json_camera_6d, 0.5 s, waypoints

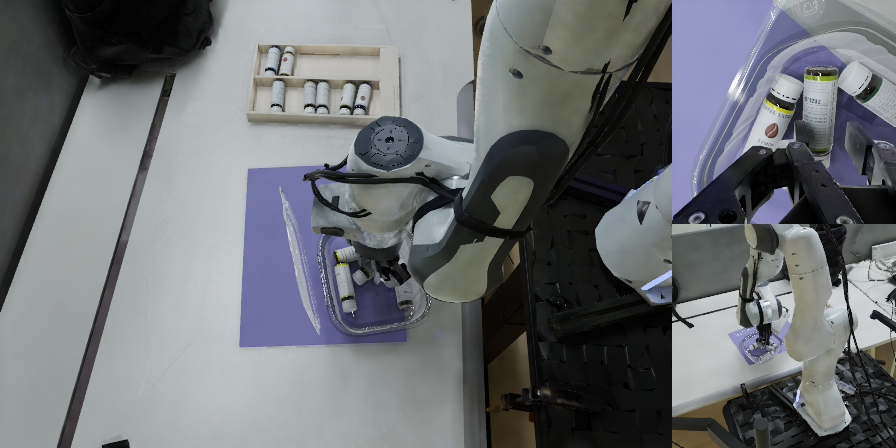R 58 69 875, 1 45 90, 63 69 -35, 30. Camera 842, 0 -46 -89
{"arm": {"position": [0.058, 0.069, 0.875], "rotation": [0.777, -0.567, 0.274, 0.629, 0.693, -0.352], "gripper": 0.030}}

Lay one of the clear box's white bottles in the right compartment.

{"arm": {"position": [0.054, 0.075, 0.886], "rotation": [0.776, -0.564, 0.283, 0.631, 0.688, -0.359], "gripper": 0.031}}
